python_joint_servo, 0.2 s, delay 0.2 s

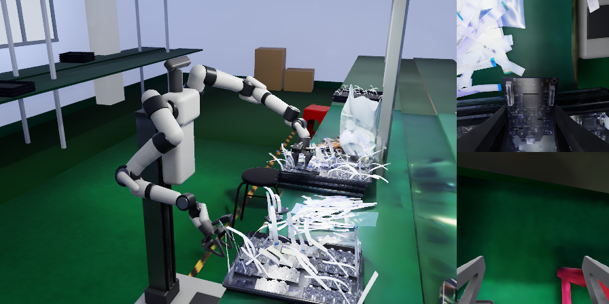R joints 48 28 16 -137 6 36 -3, 379 -306 -52, 75 -12 -65, 3 -98 21, 89. L joints -63 43 -64 -82 4 18 -67, 559 170 141, 0 -23 -97, -99 10 -3, 40. Torso joints 695. Base. Camera 874 -1573 846, -34 88 -34, 93 36 0
right.servo_j([0.840, 0.492, 0.275, -2.389, 0.098, 0.629, -0.054])
right.gripper.move(0.089)
left.servo_j([-1.094, 0.743, -1.114, -1.430, 0.068, 0.313, -1.173])
left.gripper.move(0.040)
torso.move(0.695)
base.move(0.000, 0.000, 0.000)

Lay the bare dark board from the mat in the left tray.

left.servo_j([-0.994, 0.774, -0.967, -1.247, 0.125, 0.133, -1.209])
left.gripper.move(0.034)
base.move(0.000, 0.000, 0.001)
